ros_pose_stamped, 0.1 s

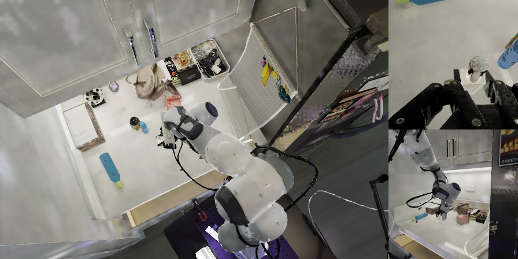R 513 89 93, 26 61 -75, 93 -37 2, 34. Camera 92 186 1379, 28 -19 -94, -56 -83 0
pose: {position: {x: 0.5125, y: 0.0890, z: 0.0932}, orientation: {x: -0.773, y: -0.526, z: -0.298, w: 0.193}}
gripper: {position: 0.0336}

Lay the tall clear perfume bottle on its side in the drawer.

pose: {position: {x: 0.5063, y: 0.0901, z: 0.0972}, orientation: {x: -0.773, y: -0.525, z: -0.296, w: 0.200}}
gripper: {position: 0.0001}
